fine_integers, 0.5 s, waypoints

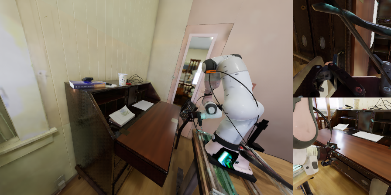R 228 -360 11, 89 -3 -45, 45 -4 89, 71. Camera 348 584 438, 32 -89 -32, -91 -39 16
22795,-36049,1140,15911,14962,9450,7064

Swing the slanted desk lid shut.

22793,-38984,1246,15580,14983,9305,7035
